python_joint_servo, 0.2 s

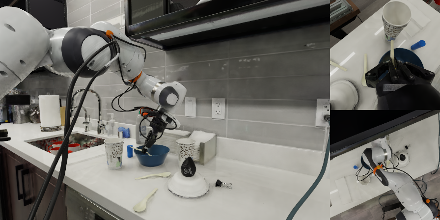R joints 0 42 9 -74 17 97 44, 636 178 77, -35 34 -87, 65 76 4, 12. Camera 104 -437 345, 74 67 -10, 67 -74 -1
arm.servo_j([0.009, 0.737, 0.164, -1.293, 0.292, 1.700, 0.775])
arm.gripper.move(0.012)

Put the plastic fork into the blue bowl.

arm.servo_j([0.033, 0.792, 0.152, -1.239, 0.276, 1.704, 0.822])
arm.gripper.move(0.000)
